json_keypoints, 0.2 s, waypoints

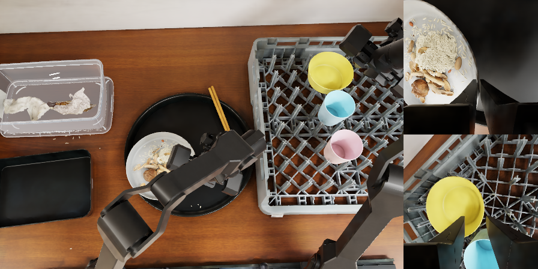R 459 -376 216, 38 4 -92, -59 -76 -28, 24. L 252 37 68, 15 39 -91, -30 -86 -42, 2. Camera 28 24 905, 37 -1 -93, -3 -100 0
{"right": {"points": [413.9, -381.3, 327.0, 472.2, -359.5, 222.1, 446.5, -392.5, 210.0]}, "left": {"points": [233.8, -10.6, 177.1, 248.5, 27.3, 63.6, 255.1, 46.2, 72.9]}}

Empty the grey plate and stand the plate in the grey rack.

{"right": {"points": [412.1, -346.9, 319.0, 466.3, -321.8, 212.6, 444.7, -358.2, 202.0]}, "left": {"points": [237.6, 23.4, 192.1, 252.2, 60.3, 78.4, 257.4, 77.9, 86.5]}}
